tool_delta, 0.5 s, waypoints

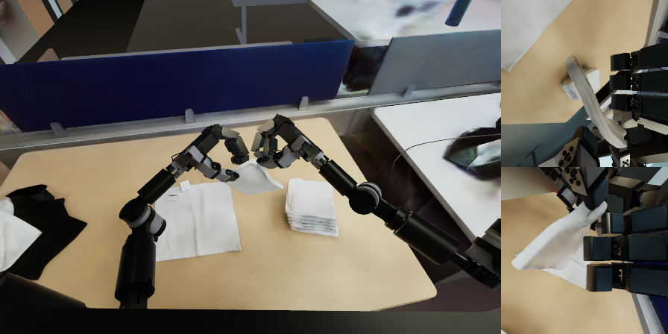R 21 505 465, -67 67 -33, 23 -24 -94, 0, tips -113 -75 122, -94 -91 111, -54 -87 103, -34 -106 97. L -35 527 449, 66 67 -34, 25 24 94, 54, tips -112 61 134, -116 122 135, -92 142 136, -67 159 128. Base. Camera 796, 0 75 66, 100 0 0

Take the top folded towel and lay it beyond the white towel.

R500500499500500500500t500500500i500500499m500501499r500500500 L483511510500500501446t499513490i524468480m539444466r536444465 B500500500
